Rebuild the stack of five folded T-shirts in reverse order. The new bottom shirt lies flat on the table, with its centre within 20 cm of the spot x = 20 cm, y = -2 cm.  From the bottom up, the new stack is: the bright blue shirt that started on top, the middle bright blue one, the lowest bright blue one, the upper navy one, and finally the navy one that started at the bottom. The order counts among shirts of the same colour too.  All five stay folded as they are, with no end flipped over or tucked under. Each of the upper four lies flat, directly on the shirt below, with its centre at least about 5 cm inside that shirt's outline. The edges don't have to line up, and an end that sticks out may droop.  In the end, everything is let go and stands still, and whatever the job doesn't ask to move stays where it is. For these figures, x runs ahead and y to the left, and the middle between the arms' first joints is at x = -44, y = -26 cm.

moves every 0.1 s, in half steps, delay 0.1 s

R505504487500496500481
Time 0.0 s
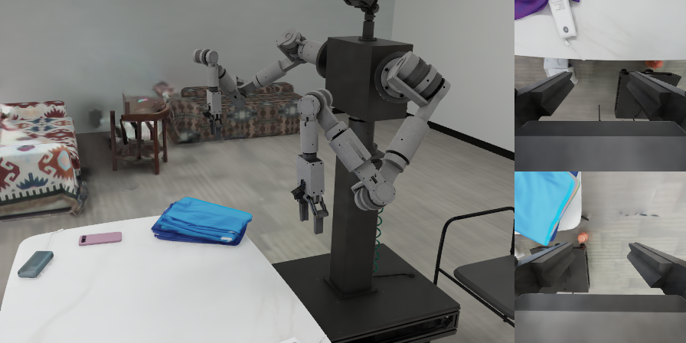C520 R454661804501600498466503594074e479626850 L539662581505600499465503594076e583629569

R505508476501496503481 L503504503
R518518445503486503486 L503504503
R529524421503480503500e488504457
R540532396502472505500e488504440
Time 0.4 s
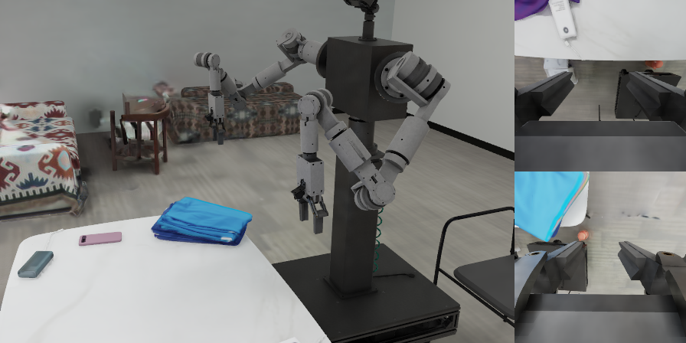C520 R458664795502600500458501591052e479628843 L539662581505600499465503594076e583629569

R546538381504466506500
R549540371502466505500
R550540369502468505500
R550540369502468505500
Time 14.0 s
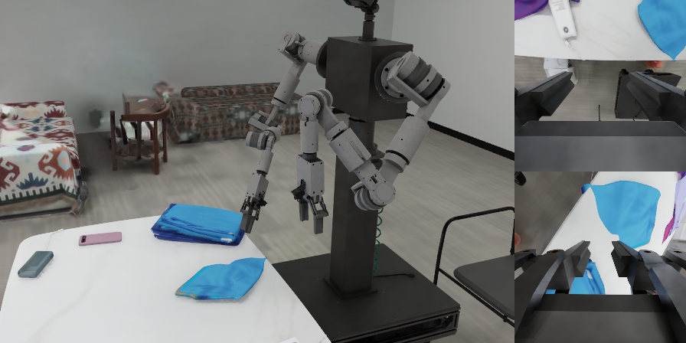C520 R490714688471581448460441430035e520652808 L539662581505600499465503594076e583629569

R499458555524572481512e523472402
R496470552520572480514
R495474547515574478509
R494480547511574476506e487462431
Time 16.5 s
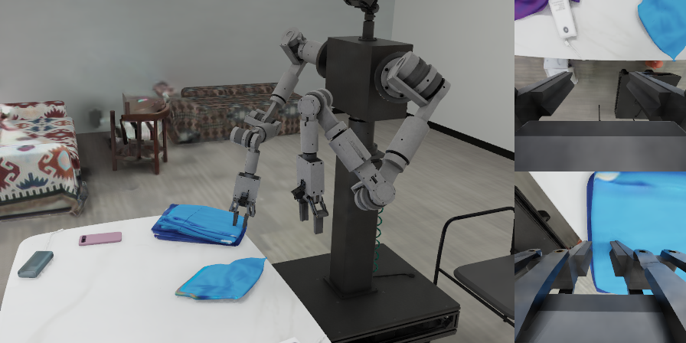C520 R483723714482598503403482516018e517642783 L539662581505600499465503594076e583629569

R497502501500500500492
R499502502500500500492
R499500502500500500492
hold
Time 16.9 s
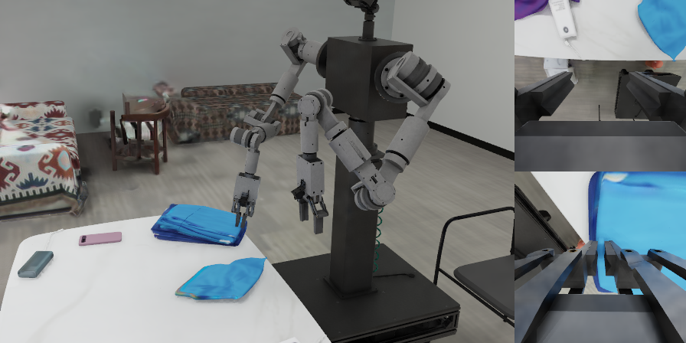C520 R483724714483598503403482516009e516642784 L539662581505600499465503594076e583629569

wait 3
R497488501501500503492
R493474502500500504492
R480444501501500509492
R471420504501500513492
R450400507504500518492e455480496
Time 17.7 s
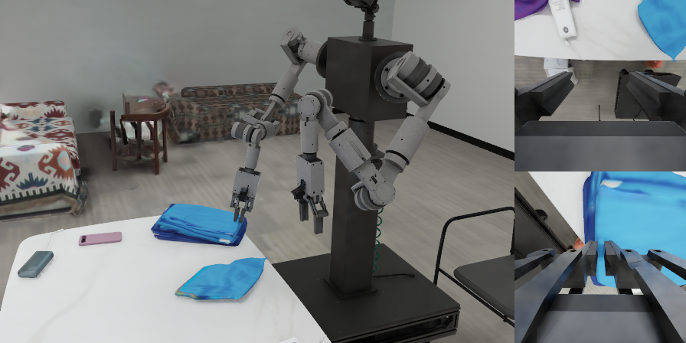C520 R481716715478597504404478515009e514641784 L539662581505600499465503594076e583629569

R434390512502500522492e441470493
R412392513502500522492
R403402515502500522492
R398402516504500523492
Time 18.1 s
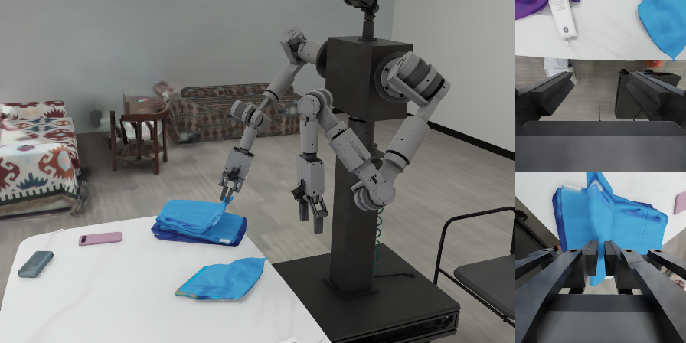C520 R466695717463593506408463515009e504635782 L539662581505600499465503594076e583629569

R400402517504500523492
R412394514502500522492
R423386512502500524492
R442376508504500525492
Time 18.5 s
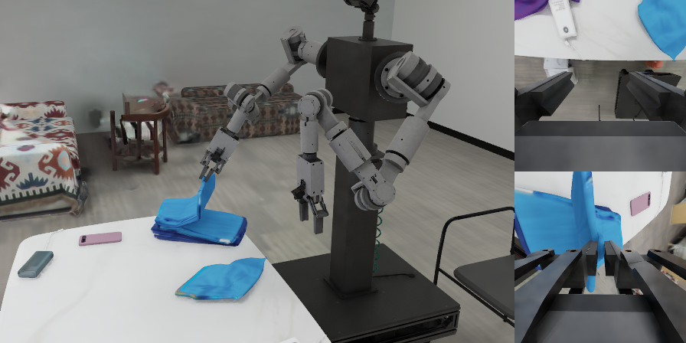C520 R446674721449585509416448514009e494628781 L539662581505600499465503594076e583629569

R457368506506500525492
R473382503504500523492e491466471
R487398501501500520492e501476473
R496432500500500513492
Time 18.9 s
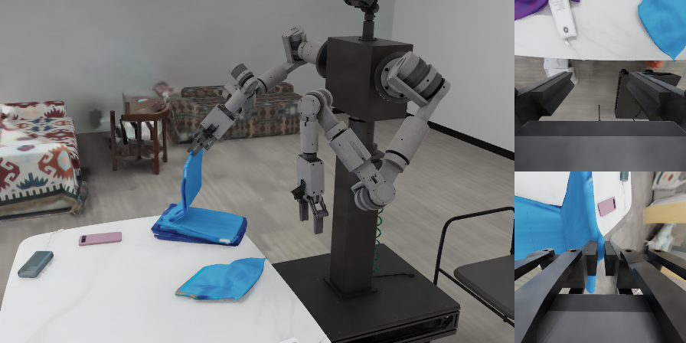C520 R437648723435575512426434512009e488619777 L539662581505600499465503594076e583629569

R496456499501500509492
R498480499
R498494499e510506495
Re511510498
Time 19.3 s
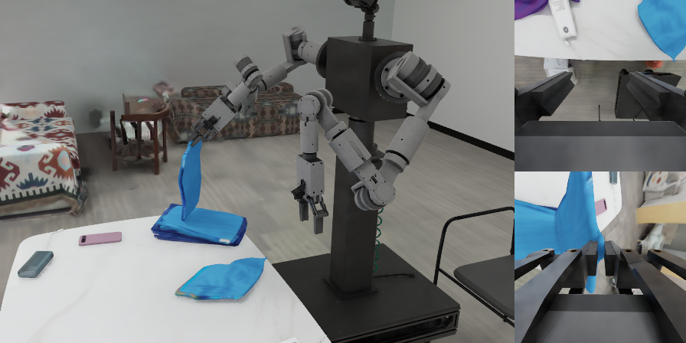C520 R437641723431571512430430512009e488617775 L539662581505600499465503594076e583629569

hold
hold
hold
hold
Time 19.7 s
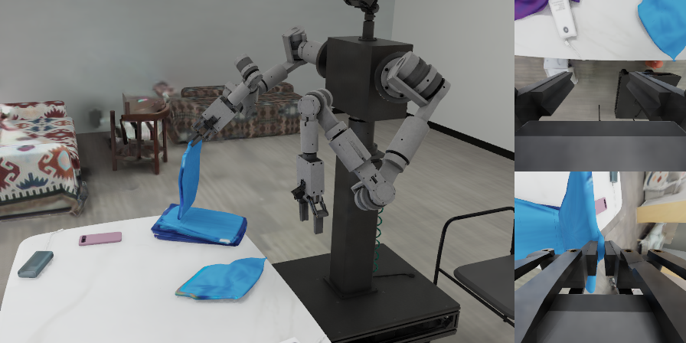C520 R437641723431571513430430511009e489618774 L539662581505600499465503594076e583629569

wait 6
R503498491499496502492
R507498481499492502492
R511498466500486506492
R513496452500480511492e531522492
R521494431501470515492e536528494
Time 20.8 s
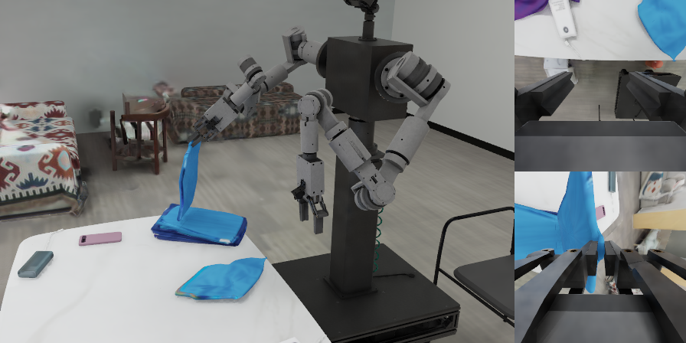C520 R438640717427568507432427506009e491619774 L539662581505600499465503594076e583629569

R527494416499464519492
R532490397498456523492
R535490381495450524492
R538488373492444527492
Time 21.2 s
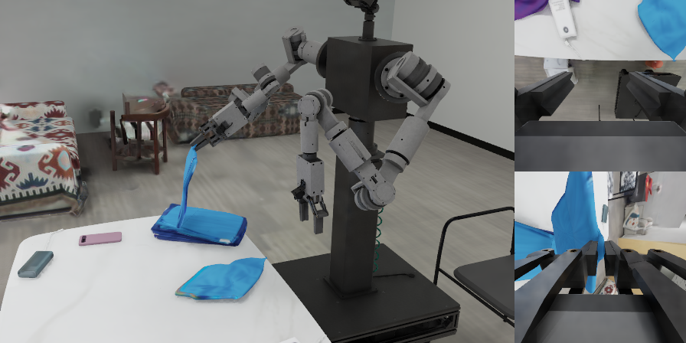C520 R444638698419557484444418489009e495625775 L539662581505600499465503594076e583629569

R539488370490442528492e506538541
R538490369487444525492e501534543
R538492369484446522492
R535492370485448518492
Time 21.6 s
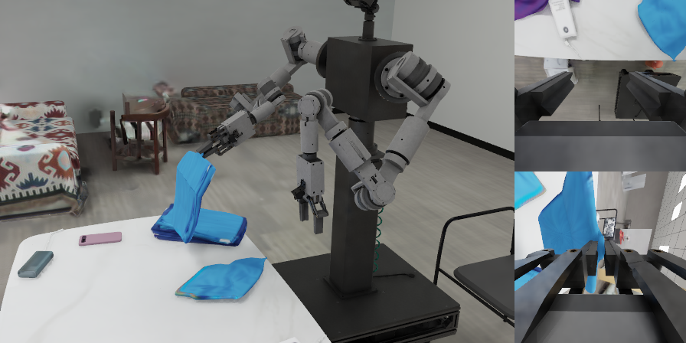C520 R453635669426539445468408478009e496630782 L539662581505600499465503594076e583629569

R535492370486450514492
R536490368490454511492e490486492
R534490368491458507492e498480471
R533492369490464503492
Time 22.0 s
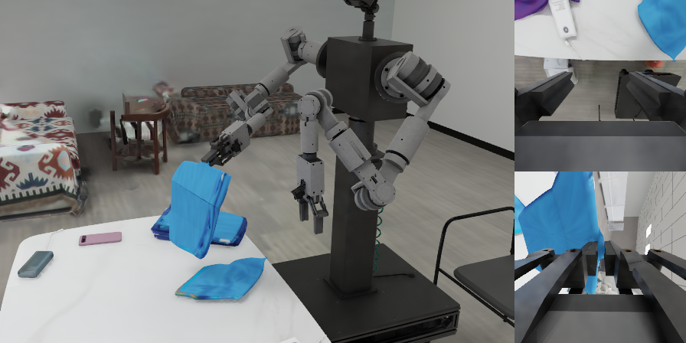C520 R459635641447526420486404478009e491628784 L539662581505600499465503594076e583629569

R536490373493466502492
R535496383495468502492
R532498390493470502492e505442434
R523538425496480500492e527476450
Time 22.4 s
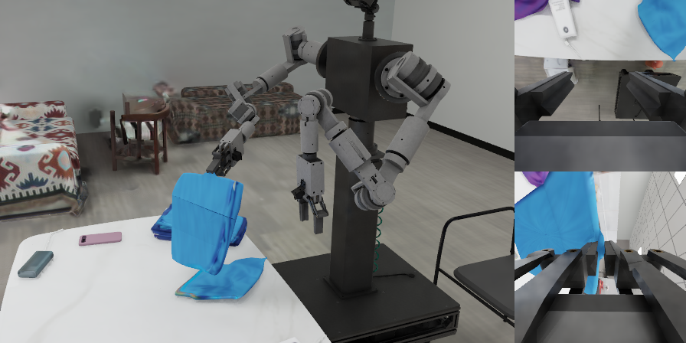C520 R466634616468521408494402480009e490618774 L539662581505600499465503594076e583629569

R513576460496490499492
R512600502494494500492
R514604531490498503492
R517608553489500502492
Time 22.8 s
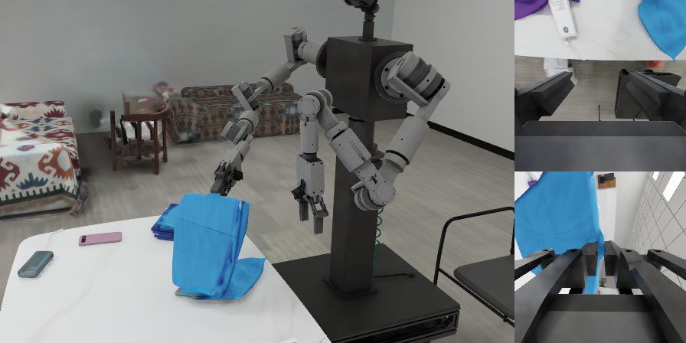C520 R469649610475517405496401484009e497620769 L539662581505600499465503594076e583629569

R519606564489500502492
R522590580489500500492
R524578590489500500492
R526568597491500501492
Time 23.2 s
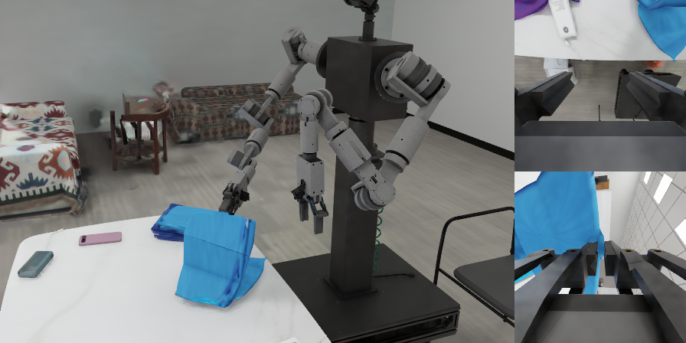C520 R475669624475508403498400492009e509636779 L539662581505600499465503594076e583629569

R523568600491502501492
R524570598494502500492
R524572596
R522578591
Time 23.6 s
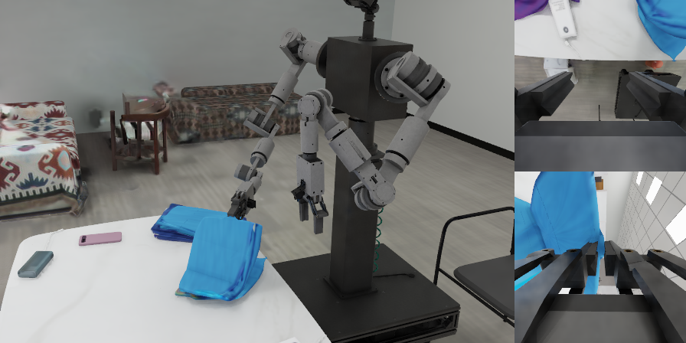C520 R480683644475503403499400498009e516648796 L539662581505600499465503594076e583629569

R520584586504500500492
R521584582507500498492
R520588584510500497492
R519586571521500495492
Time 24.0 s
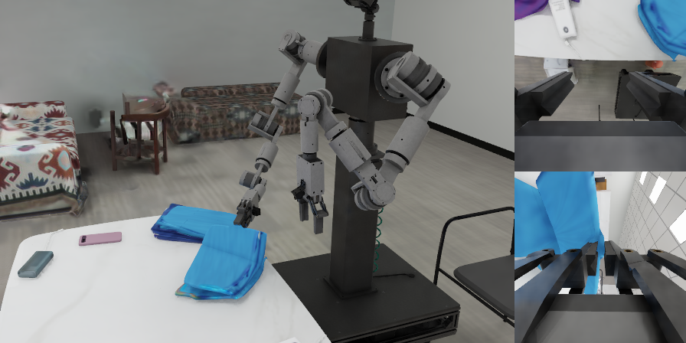C520 R484700661475506403498400494009e519653809 L539662581505600499465503594076e583629569

R516586561533500491492
R508578541549500488492
R502568524561500484492
R498548510556500487492
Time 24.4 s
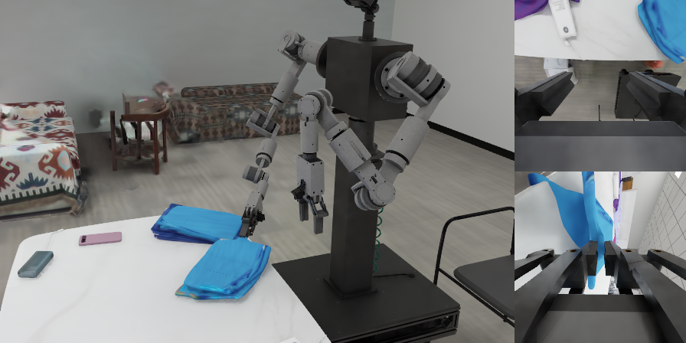C520 R488717672477535409490406466009e515653819 L539662581505600499465503594076e583629569

R496540505548500490492
R497526501532500493514
R497514497521500495514
R498508499510500497513
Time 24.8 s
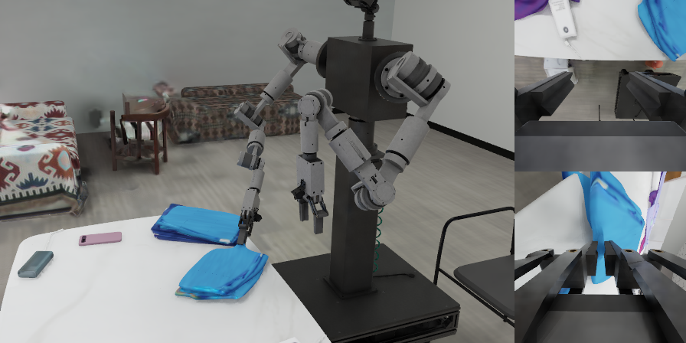C520 R486724674480562424484422440013e500646813 L539662581505600499465503594076e583629569

R501502498503500499505e511506498
Re514508503
hold
hold
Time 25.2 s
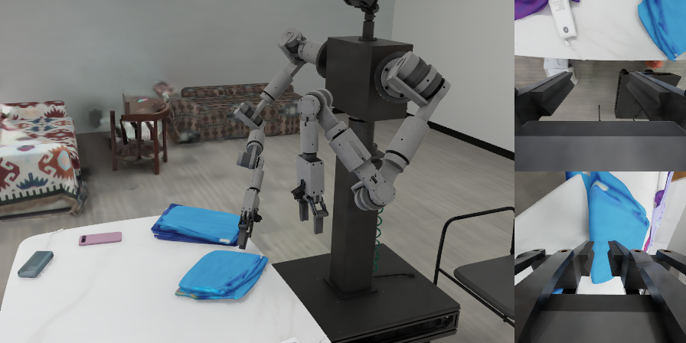C520 R486725673480565426484424437021e500646811 L539662581505600499465503594076e583629569

hold
hold
hold
hold
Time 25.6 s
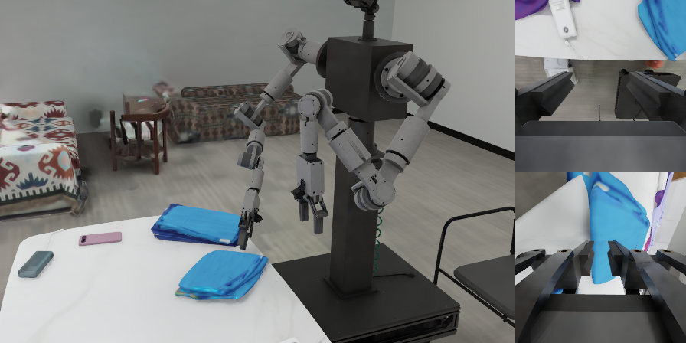C520 R486725673480565426484424437021e500646811 L539662581505600499465503594076e583629569

R501490509504502500500
R505478517510504497500
R506458536519514494511
R508442554529526491511e524508487
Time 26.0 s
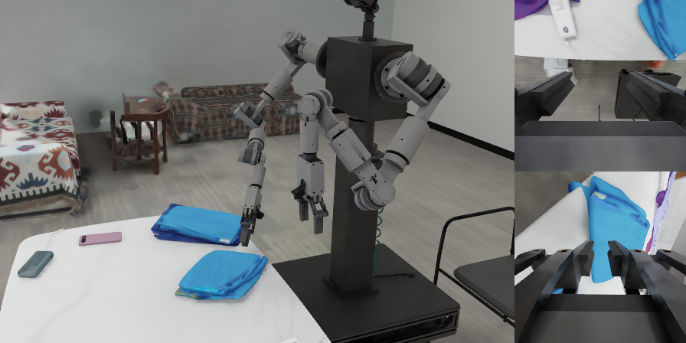C520 R488721676480569430480428434022e501646810 L539662581505600499465503594076e583629569

R504442563533546486517e544510455
R502450569535562481512
R499460566529568479517
R496468558525572479512
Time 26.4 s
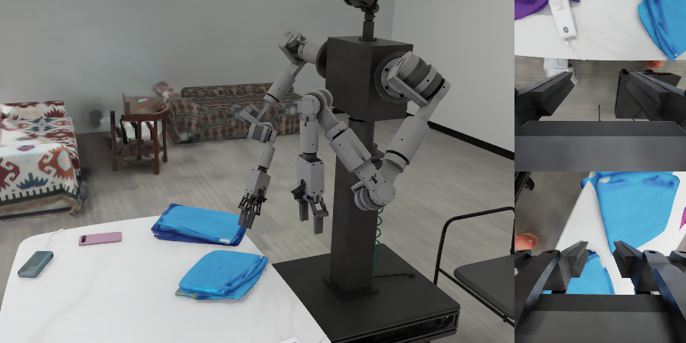C520 R488711690469586459447449433039e508646801 L539662581505600499465503594076e583629569

R495476556520572475514
R494478551516572474509
R492484550512574473506
R490486552508574473500e480468461
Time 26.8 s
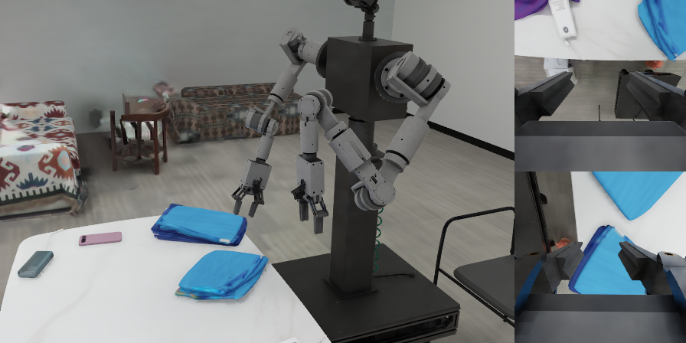C520 R486707702472595489410470468053e513642785 L539662581505600499465503594076e583629569

R492490544505562476500e472476483
R491490537501552479500
R492494527499536485500
R494498517499520491500
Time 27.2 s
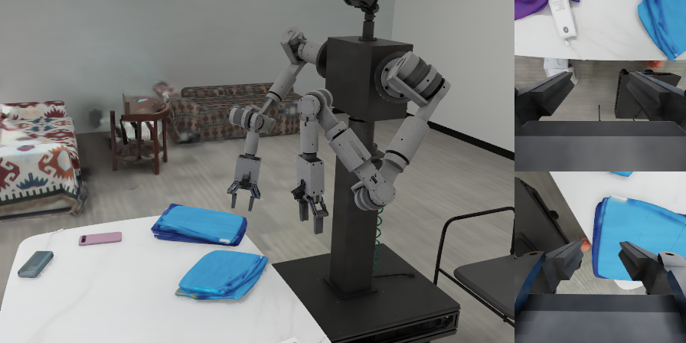C520 R485704711486599501401486509053e510637780 L539662581505600499465503594076e583629569

R497500508501510496500
hold
hold
hold
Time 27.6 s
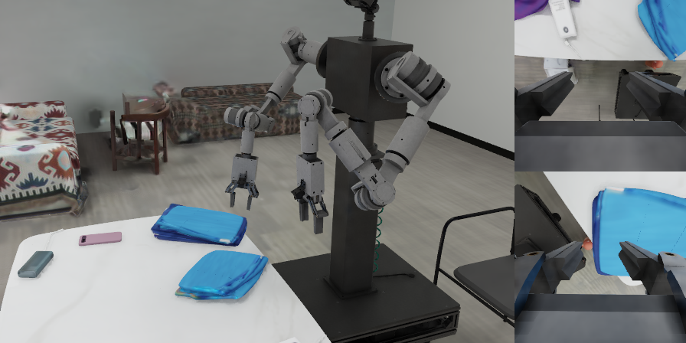C520 R484704712489599502402489516053e509637781 L539662581505600499465503594076e583629569

hold
R499516504
R498532506
R492564510497502501500
R491590514
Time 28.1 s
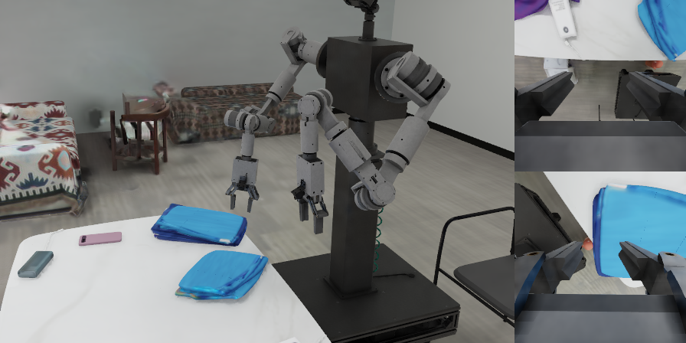C520 R484709713489599502402489516053e510638782 L539662581505600499465503594076e583629569

R493580512
R493558506e492502510
R495540502e487498506
R496528500
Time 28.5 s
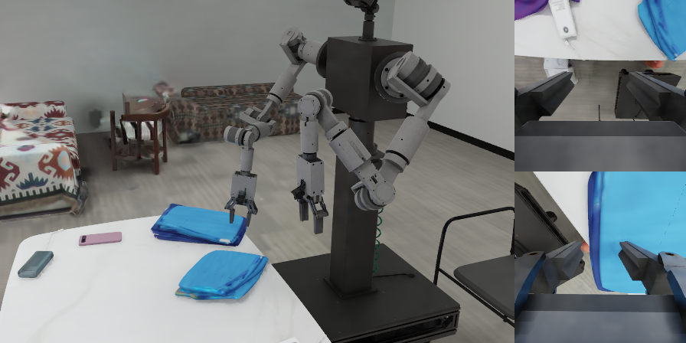C520 R482724715489599502402489517053e511641786 L539662581505600499465503594076e583629569

R498514499500502500460
R500504500500502500460
R500500500500500500460
R502500501500500500475
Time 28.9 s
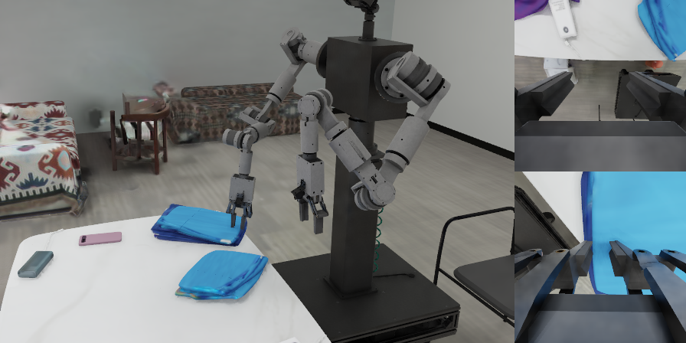C520 R481726715488599502402488518017e510641786 L539662581505600499465503594076e583629569

R500500500500500500492
R500502500500500500492
R500500500500500500492
hold
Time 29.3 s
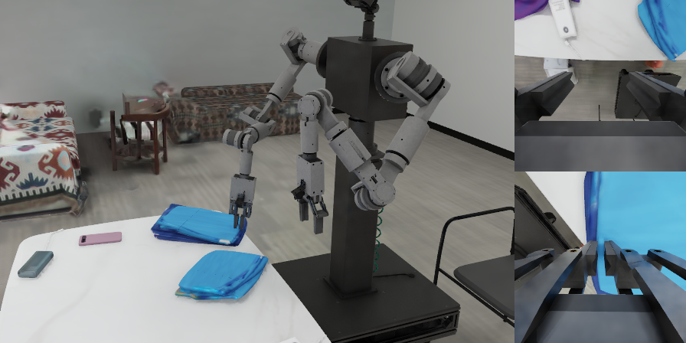C520 R482726715489599502402489518009e511641786 L539662581505600499465503594076e583629569

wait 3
R496488500501500503492
R493474502500500504492
R482444504502500511492
R471418504503500516492
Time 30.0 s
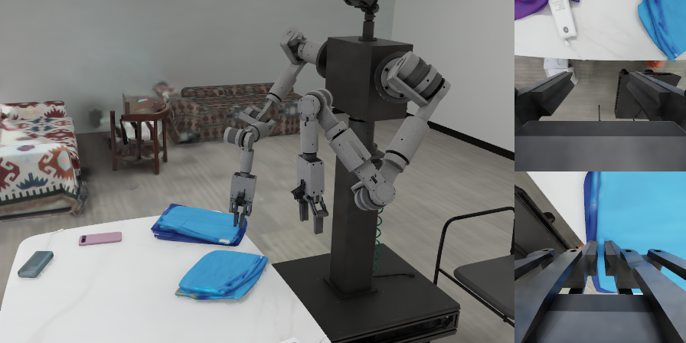C520 R481722715486599502403486518009e510640786 L539662581505600499465503594076e583629569

R449398507503500520492
R431388513504500523492
R413392517506500524492e441462493
R402398517506500524492e438460494
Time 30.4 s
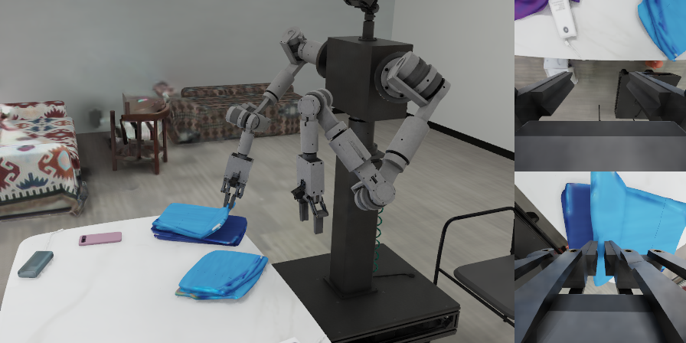C520 R469701717471596505406471517009e504636784 L539662581505600499465503594076e583629569

R396400517504500525492
R398402518504500525492
R408394517506500525492
R418386515506500525492
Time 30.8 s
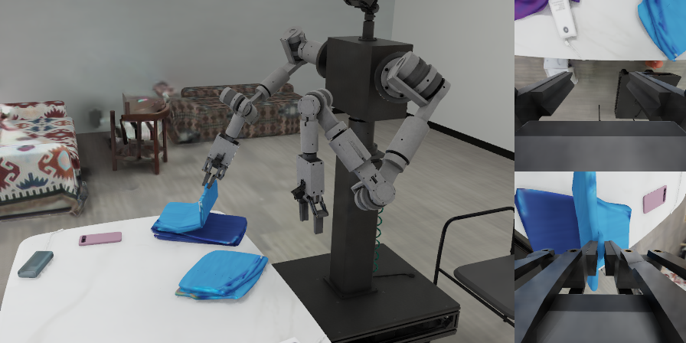C520 R449681721455589509412454516009e492628783 L539662581505600499465503594076e583629569

R439374510505500527492
R454366509504500529492e484464473
R473380505504500525492e498472470
R487398501502502522492
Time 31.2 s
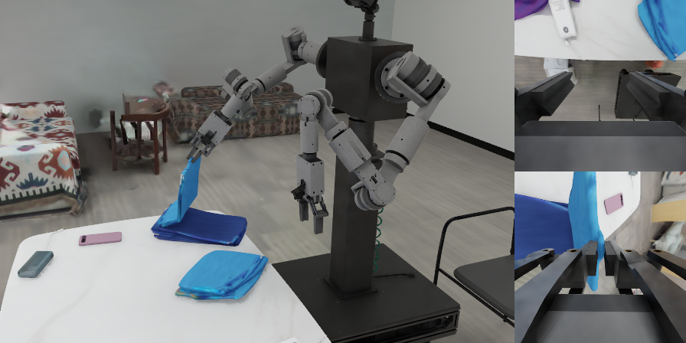C520 R436655724438578512423437513009e486620780 L539662581505600499465503594076e583629569

R494430500503500516492
R496456499501500509492
R498480499e512502490
R498494499e515508493
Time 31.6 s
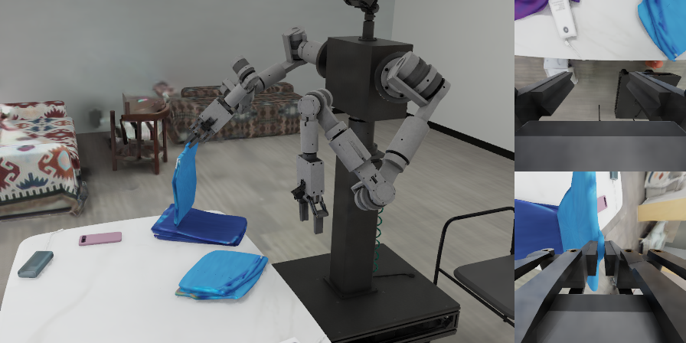C520 R434642724431571514430430513009e485616776 L539662581505600499465503594076e583629569

hold
hold
hold
hold
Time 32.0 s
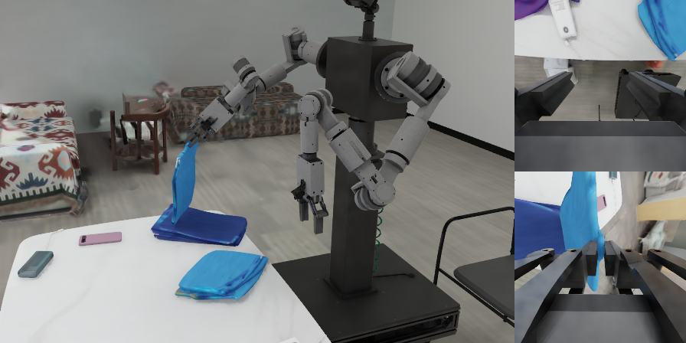C520 R434642725431571514430430513009e487617776 L539662581505600499465503594076e583629569

R503496492501496503492
R506494485503494503492
R510494467502486507492
R513492454500480511492e531522490
R520490435500472513492e538528490
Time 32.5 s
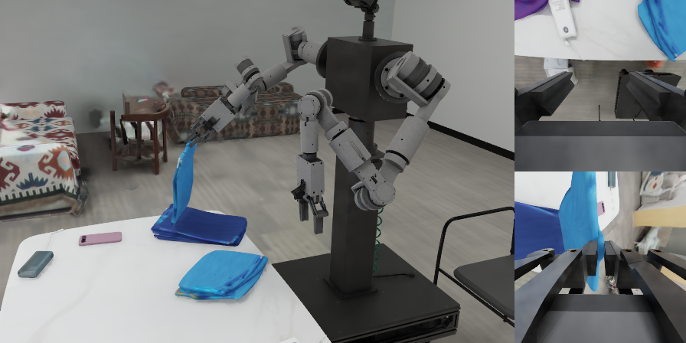C520 R436640719428568509432427507009e488617775 L539662581505600499465503594076e583629569

R525490420501468515492
R530484400499458521492
R534482385495452524492
R537482377493448525492e521534518
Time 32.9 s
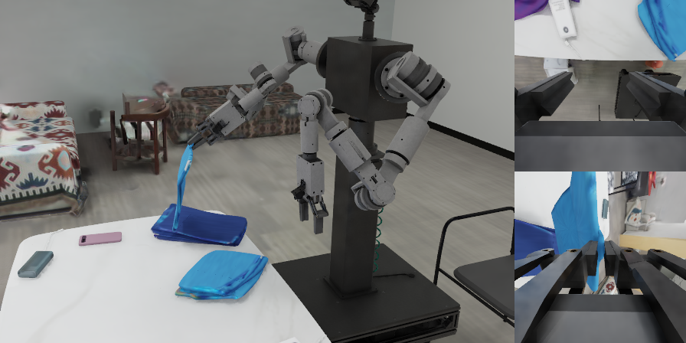C520 R441637701419558488443419491009e493622775 L539662581505600499465503594076e583629569

R538480373493446525492e516536527
R541482372489446524492
R539482371487446523492
R536484373486448520492
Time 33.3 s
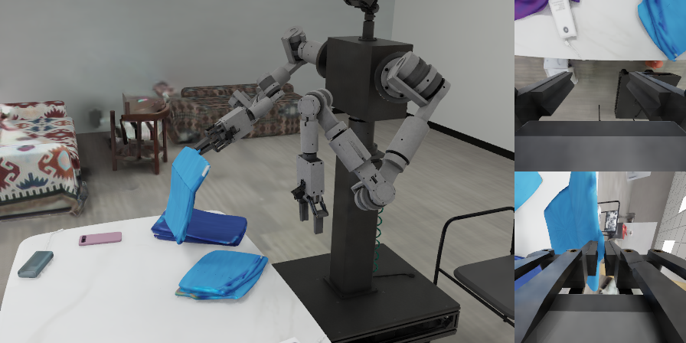C520 R450633672423541451465409478009e495628779 L539662581505600499465503594076e583629569

R536486373486450516492e488510526
R534486372487454512492e495500507
R535488370489458507492
R536488368492460505492
